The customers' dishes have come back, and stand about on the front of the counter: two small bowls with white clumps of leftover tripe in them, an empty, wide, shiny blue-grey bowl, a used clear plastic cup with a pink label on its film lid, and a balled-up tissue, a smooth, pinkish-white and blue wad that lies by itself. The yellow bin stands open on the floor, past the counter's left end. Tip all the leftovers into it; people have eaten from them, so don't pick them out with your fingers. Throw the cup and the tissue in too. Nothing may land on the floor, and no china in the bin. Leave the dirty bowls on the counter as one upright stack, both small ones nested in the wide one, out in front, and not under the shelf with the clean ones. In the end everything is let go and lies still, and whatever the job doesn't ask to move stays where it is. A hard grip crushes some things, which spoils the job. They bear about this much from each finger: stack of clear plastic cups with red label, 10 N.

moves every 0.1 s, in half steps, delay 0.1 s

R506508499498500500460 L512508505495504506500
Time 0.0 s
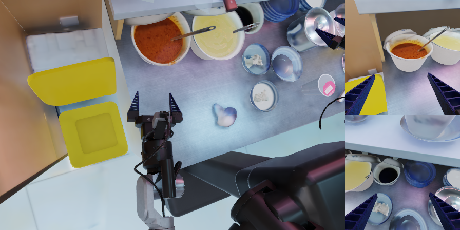C573 R685648342459559570586501550104e735649256 L537676278501526597600499499104e542632149

R510514497496500502460 L523516508491508511500
R520526496492502503460 L547524516486516519500
R527534494490502503460e520494476 L558532519484520523500
R531538493490502503468e523492472 L567530518482522524500
R533538493488502503483 L567530514480522524500
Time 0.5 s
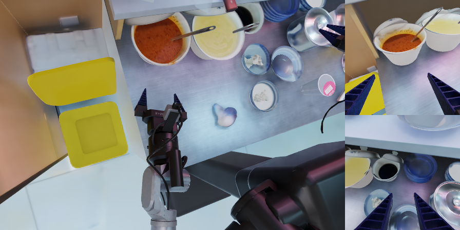C573 R688654340458562566586505550038e736649253 L546684281506538592598513488104e539634154

R531538493488500503495 L569528510480524522500
R531536493490500503500 L570528508478526522500
R531538493488502503500 L570526504478526520500
R529536493488502503500 L570522502478526520500
R529536491488502503500 L571524497478528518500
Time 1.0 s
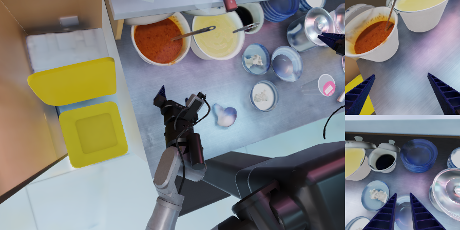C573 R695663338457568559586512549028e739649248 L562693282515559579589527464104e532638166

R531538491488502503500e514494483 L571520495478530518500
R531538491487502505500e514492483 L569520488478530516500
R531538491488502503500 L571516489479530514500
R531538491490502503500 L572518485479530514500
R529536491490502503500 L574514485479532512500
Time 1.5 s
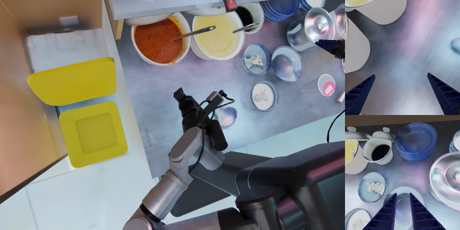C573 R702672336455572553586520547028e741648245 L578700278522577560572528437104e526642185

R531536489487502505500 L574514481479532510500
R529536489487500505500 L568514482481532510500
R531536489488502503500 L564516480479532510500
R531536489488502503500 L564516480479532510500
R529538489487500505500 L564514482481534508500
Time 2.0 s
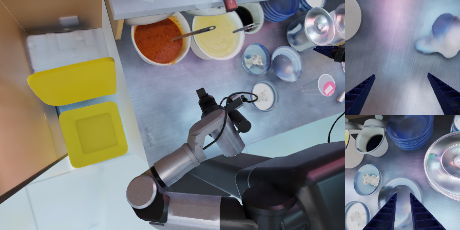C573 R710681333453576546586527544028e741648244 L597704272528589536548519415104e530649207

R529540489486502505500 L564514480483536506500
R529538489486502505500e512484503 L562512482485536507500
R527534490488500503500e512484505 L562512482485536507500
R519524494492500501500 L535506491492520503500
R513520495494500503500 L529506493494516503500
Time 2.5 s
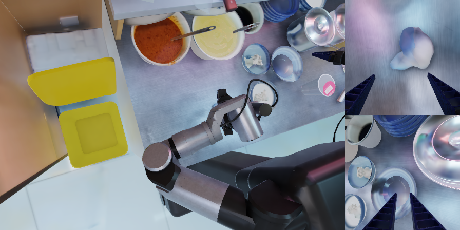C573 R717691330450579537585535540028e743646245 L614707267531594513518508402104e540652226

R516520496494500503500 L535508489492522503500e522490546
R519524494492502501500 L541506492492524501500e523486550
R508512497 L518504500496512502500
R506510497496500502500 L516504499498510502500
R508512497 L518504498498512502500
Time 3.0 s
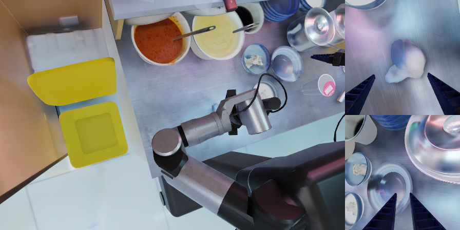C573 R720694330449579534585538538028e743645246 L620708265531595504503503400104e544651234

R508512497496500502500e508488503 L518504496496512502500
R506508497e510486503 L512504497496508502500e508486523
R508510497 L510504499498506502500e504484522
R506510497496500502500 L508502503500506502500
R506508499 L510502501498506500500
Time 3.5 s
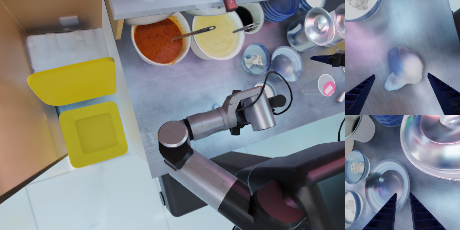C573 R721697329449579532584539537028e744643247 L625708264531595499495501400104e547649238

R504506498 L510502499498506500500
R504506498 L508504499498506502500
R502504498 L506502501
hold
hold
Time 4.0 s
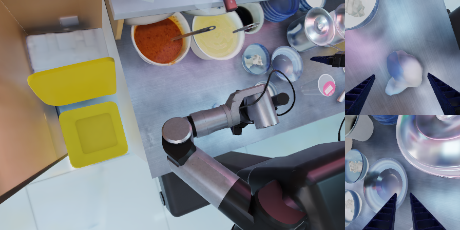C573 R723698329448580531584540537028e744643247 L627708263531595497490500401104e549649240

hold
hold
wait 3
R500508502 L500506496
R500518504498500500500 L501512494
R497530508 L501522492
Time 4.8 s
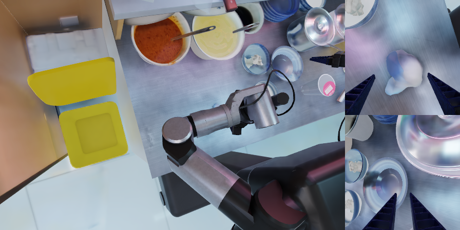C573 R722700329448580531584541537028e743644248 L627709263530595497490500401104e549650240

R493536511 L501528492
R485538511 L501532494
R481536512 L500532496
R481534514 L500532498
R481534514 L500532498
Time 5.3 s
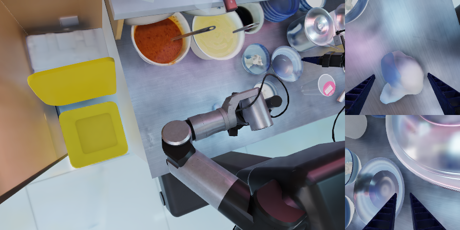C573 R719709331448580530584541536028e740646250 L627717262530595497490500401104e549652238

R487520509500500500473 L500518500500500498460
R496506504498500500473 L500506498500500498460
R502500502500500500486 L498502500502500500460
R502500502500500500495 L500500500500500500460
R502500500500500500495 L502498498500500500460
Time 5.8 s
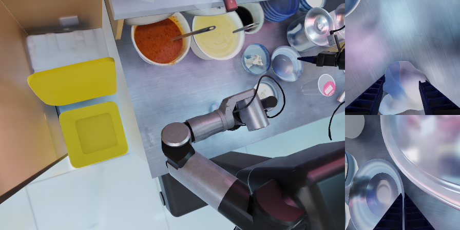C573 R717711332448580530584541536006e738648252 L627719262530595497489500401052e549653236

R502500500500500500495 L500500500500498500460
L500500502500500500465
L502500500500500500471
L502498500500500500471
L500500500500500500471
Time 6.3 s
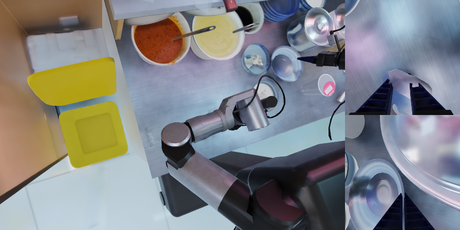C573 R717712332448580530584541536006e739647252 L627719262530595497490500401029e549653237

R502474500 L500460500
R502448500 L500420500
R500432502 L504396504
R498434502 L502398502
R496444504 L504418504
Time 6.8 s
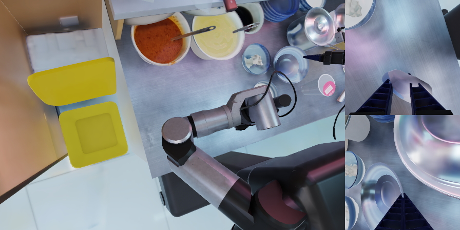C573 R718702332448580530584541536003e741645252 L626704261530595496490499400029e549648241

R496456502 L504440504e489448535
R496476500 L502468500e488460523
R498490502 L498490502
R496496502 L500500496
R496496502
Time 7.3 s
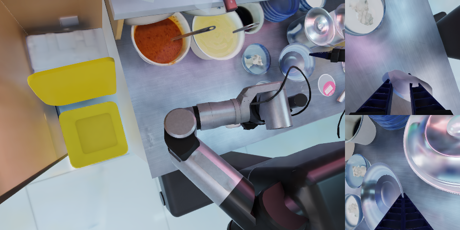C573 R718696332448580530584541536003e742643252 L627694262530595497490500401029e548641247

R496496502
R496496502
R496496502
hold
hold
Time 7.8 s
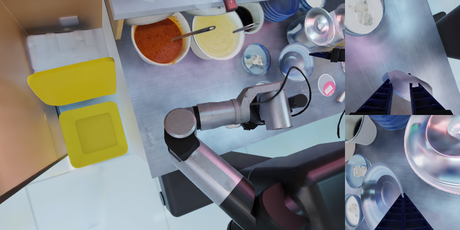C573 R717695333448580530584541536003e742643252 L627694262530595497490500401029e547641246

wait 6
R492496497 L486496499500492500490
R482490494 L472492497498484500490
R471486489498498502498 L452488496496472500490
R461482486 L438484494494464499490e437466466
R457480486500496502498 L432482494494462499490e433458462
R455482484500496502498 L432480498496462502490
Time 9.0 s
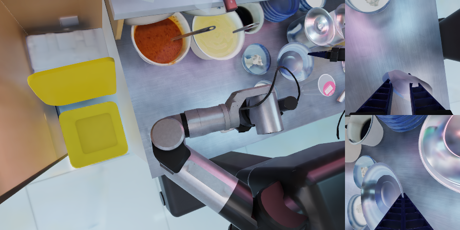C573 R711692331447580529583542537003e742643251 L616692261530595500513496401029e538637240

R455484486498498504498 L434482494496462502490
R455486484e507494493 L432482494496462502490
R453490484500496502498e507494493 L432484492496462502490
R455492484500496502498 L432486494496462502490
R453494484 L434486494498462504490
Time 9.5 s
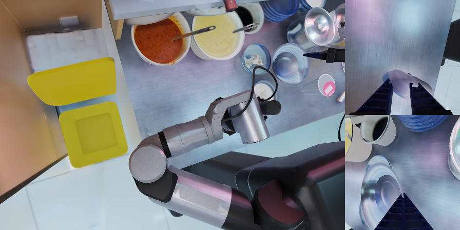C573 R699687327444578527581545538003e743644249 L597688259527596506546492412029e525628227

R451494483498498504498 L432486494498462504490
R452498481 L432488492498462504490e468448439
R451498483500498504498 L430492494498460504490
R451500483500496504498 L430494494500462504490
R453504482 L428496491499462506490
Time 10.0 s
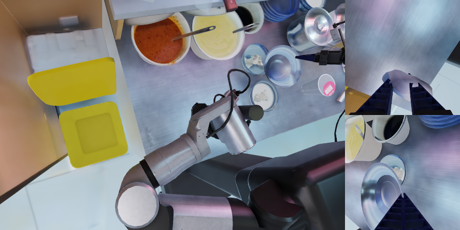C573 R687686323441577525579548539003e741646249 L579685257520597512575492434029e516616211

R451504483498498502498 L430498492499460506490
R449504483 L430500492499460506490
R451506483500498504498 L428504491501462506490
R452508481 L428506491501462506490
R453510482500498504498 L428510491501462506490
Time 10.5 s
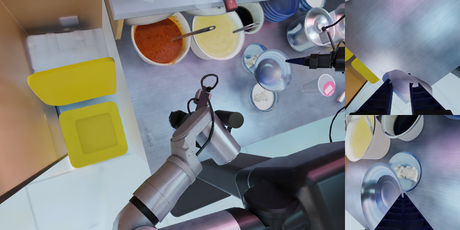C573 R675687318439576523577550539003e738649249 L561685254510598517593497464029e515600197

R452510479 L426512493501460506490
R454512480498498504498 L422516495501460506490
R452512479 L422520495503460506490
R453512482 L422526493503460506490
R452512479500498504498 L425528491503462506490
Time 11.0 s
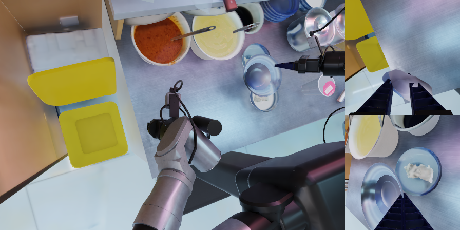C573 R664690313438575521576552539003e735653248 L544689252499598521600501498029e518584193

R452514479 L426530493503464506490
R454514480500498504498 L428532493503464506490
R452512477 L430536494503464506490
R454514478500498504498 L432538494506466505490
R454514476 L434540494506466505490
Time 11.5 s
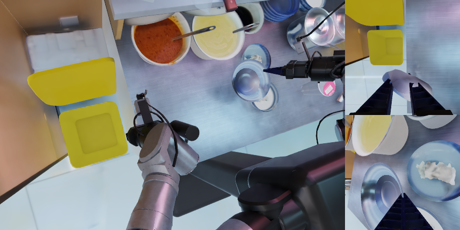C573 R652693308436574519574554540003e730658246 L527697250487597521595506530029e518584192

R456514478498498504498 L432542492504466504490
R454514476 L436546492506468505490
R454514478498498504498 L434548494506468505490
R452512475 L440550492506470503490
R454512476500500504498 L438550494506470505490
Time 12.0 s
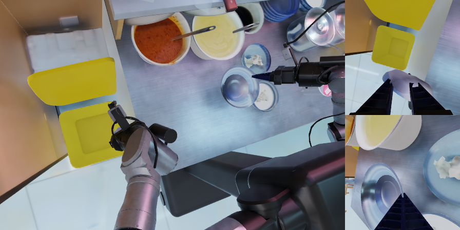C573 R641697302434573517572557540003e725662245 L512710248478595521581506558029e516595190

R452514473499498506498 L440554492506470503490
R454516472 L440554492506472503490
R458518474498498504498 L441554490506472503490e502568480
R462524476 L446554493506474503490e506572478
R470530481 L449550491506476503490
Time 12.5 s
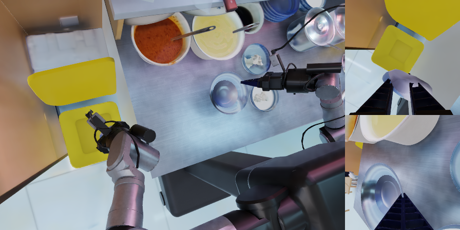C573 R631701296431571516570559541003e720665242 L501723246473594520567503574029e515608187

R477530484 L454542496506478503490
R481522488 L462534496504482502490
R489514493 L476518500502490502490
R494514495 L478514500502492502490
R496516498 L478518500502492500490
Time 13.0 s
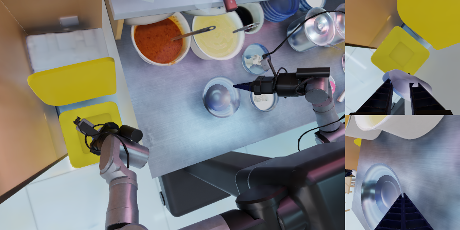C573 R626706294431571515570559541003e717667240 L494731245469593519556502583029e517619186

R496518496 L480520498502492500490
R496514498 L482514500502494502490
R498512498 L484510501502494502490
R498510498 L484508501502494502490
R496510498 L484508501
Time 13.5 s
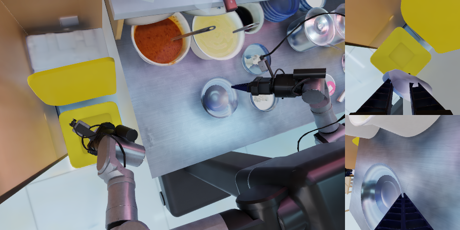C573 R626709293431571515570559541003e717668239 L491735244468593518551501586029e517622186

R496510498 L486510501502496500490
R496510498 L486510501
R498508500 L488506499502496500490
R498504500500500502520 L492502501502496502540
R498502500500500502520 L494500499500498502540
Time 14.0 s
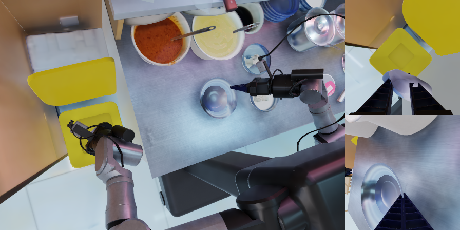C573 R626711293431571515569559541005e717668238 L489737245468593519549499587031e518624186

R500502498500502500515 L496500500500500500540
R502504500 L496500502500500500540
L494500501500500502534
L494500499500498502521
L498500500500498500507
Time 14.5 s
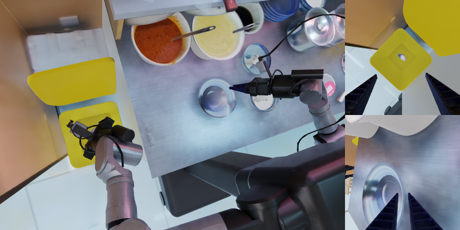C573 R626711293431570516569560540021e716668238 L489737244467593518548500587102e518625186

hold
hold
hold
hold
hold
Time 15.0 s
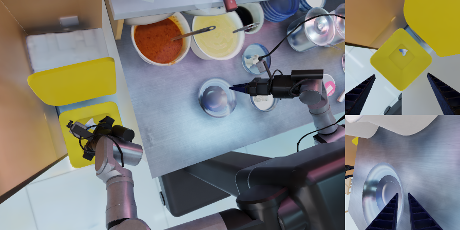C573 R626711293431570516569560540021e717668237 L489737244467593518548500588102e518625186

hold
hold
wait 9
R508486497 L515484509502504502460
R518472496 L530468519506510503460
R534454497 L561452536508518503460
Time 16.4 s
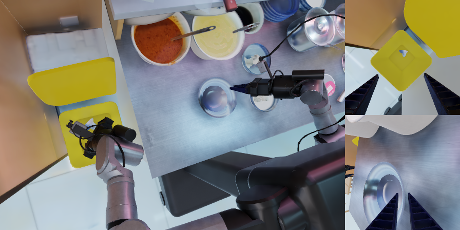C573 R627709292431570515569560540021e718668237 L489735245466592519549500587080e518623186

R543444496 L575442541508520505460
R544452502504500502500 L576446543508518505469
R544464506506502505500 L569456535508516503484
R530480505 L547474518504512500500
R530482505504502502540 L545476518504512502500
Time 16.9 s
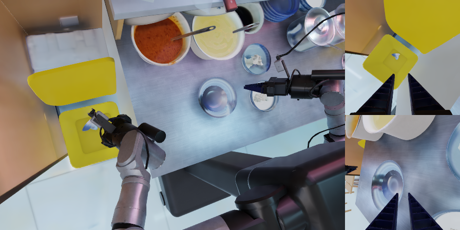C573 R636699292429569517569561540021e725664235 L503723254465589530560497580028e517618185

R538478506506502503540 L554468525504514504500
R547478508506504503540 L569464533506516503500
R546478504506504503540 L569464535506516503500
R548480502506506503532 L571468533504516500500
R548480500506506503517 L571468533504518500500
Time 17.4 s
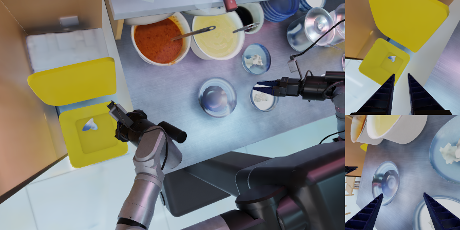C573 R646694293428566521568561541087e731660229 L515715261465586536568497573027e517618186

R549482496506506501505 L571470533506518503500e505530507
R549484494506506501500 L573472531504518502500e507538509
R549486494506506501500 L575474531504518500500
R551488495506506501500 L573474533504518500500
R549490490506506499500 L576478529502518500500
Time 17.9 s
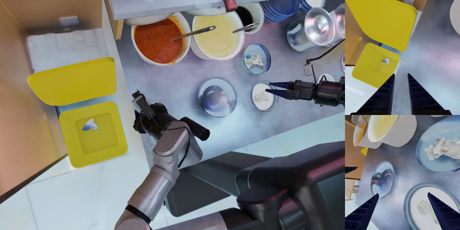C573 R658691291428564528569560540098e736655218 L531708268468584543577497563027e518626189

R549492489506508499500 L576478529504518500500
R547492488506508499500 L576482527504518500500
R549494487506508497500 L578484525502518500500
R547494486506508497500 L578484525500518500500
R547494486506508497500 L578486523500518498500
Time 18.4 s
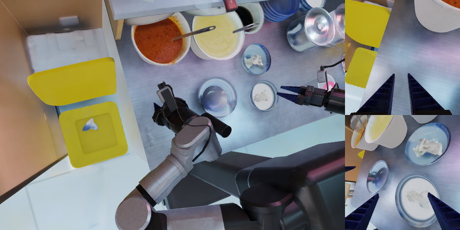C573 R670689288431563536572557539098e738650205 L548704275473583548585498552027e521636197

R549496487507508495500 L578486523502518498500
R550498485507510495500 L576488521502518498500
R548498484507510495500 L579490519500518498500
R548500484505510494500 L579492517498518498500
R547500486505510494500 L577492517498516498500
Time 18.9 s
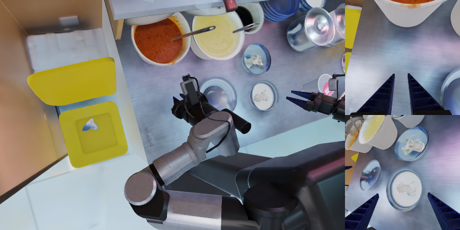C573 R683689284438564545578551536098e734643191 L568701281481583552592497538027e528646210

R547500486507510493500 L575496515498516496500
R549500487507510491500 L573498513498516496500
R547500486507510493500 L571500511498516498500
R549502489507510493500 L573500511496516496500
R551504489505512490500 L572500509496514496500
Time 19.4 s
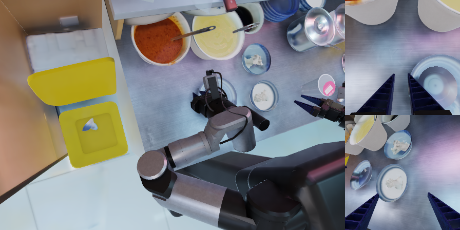C573 R694689281445565553584545532098e729639181 L585701284490585552596494527027e536651220

R551504491505512488500 L570500508496514496500e530502549
R551502493507512489500 L574500505496516496500e528496549
R551502493507512489500 L574498507497516494500
R551504493507512489500 L572500503497514494500
R553504497507512487500e486474477 L570500500497514494500
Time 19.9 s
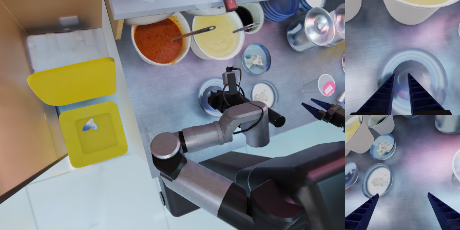C573 R707690279457566562590535525098e722636174 L604700286501586550598490515027e544653231

R554502499507514485500e492470479 L574500499495514491500e531494539
R549504496505512486500 L572500499495514491500e528488541
R546502502507512487500 L570496498497514492500
R551502509507512485500 L573496495495514491500
R551500509507512485500e501480490 L573496495495512491500
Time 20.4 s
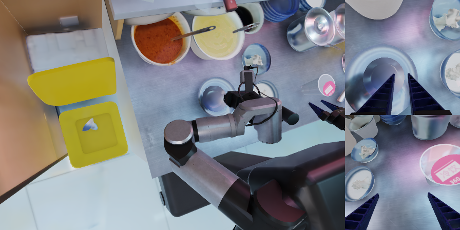C573 R720691279473566570596521516098e718632170 L623700286514588546598483503027e553653239

R549498513509512485500e507476493 L573496493497512490500
R539502510505510484500 L565496490497512490500e522488526
R533500511505508488500 L555496491495510491500e516482528
R523496512505506490500 L543494496497508494500
R515498507503504494500e514480499 L524498496498504496500
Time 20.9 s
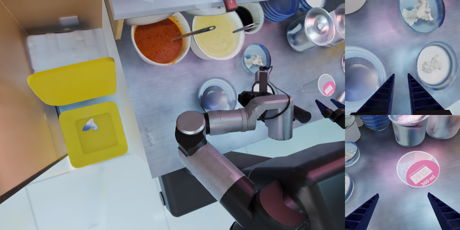C573 R731691282489564576599508508098e717630169 L639698284525588541597475495027e560652245

R509496509504504496500e520474500 L518498496498504498500
R510502505502502496500 L523498494498504496500
R509500507502502496500 L525496494498504496500e503488514
R509500507 L518498496500504496500e501484514
R505498507502502496500e510490501 L512500499
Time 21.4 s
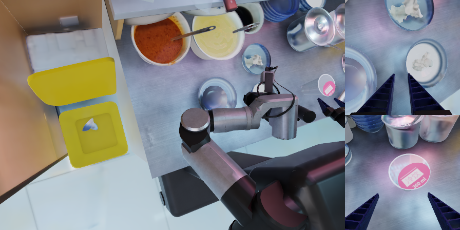C573 R735691283494563578600504505098e719628169 L645697283530587539595471493027e563651247

R507498507e512486501 L508502497498502500500
R502500502500500498500 L512498497498502498500
R506498505502502498500 L512498499
R506498505 L512498499500504498500
R502498504e510490501 L508498499e497488510
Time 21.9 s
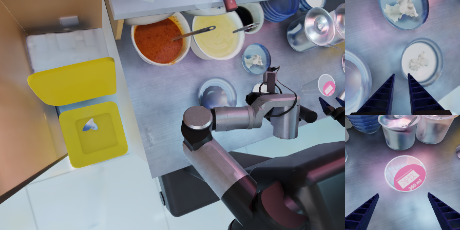C573 R737691284497562579600501503098e720627169 L647697283531587538595470491027e563650248

Re512488501 L504500498e495488510
hold
hold
hold
hold
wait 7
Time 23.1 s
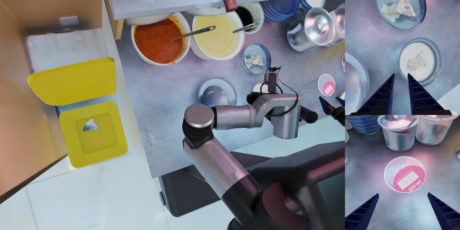C573 R737691284497561579600501503098e722626169 L648697283532587537595469490027e563648249

hold
hold
hold
hold
hold
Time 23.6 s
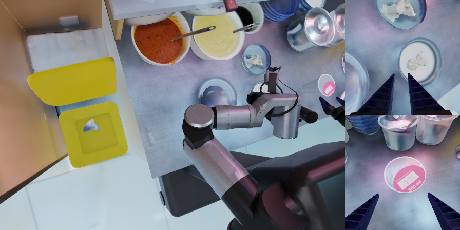C573 R737691284497561579600501503098e722626169 L648697282532587537595469490027e563648249

hold
hold
hold
R503508508500502498500 L502508504
R504516516 L505514509
R501530536 L510532517
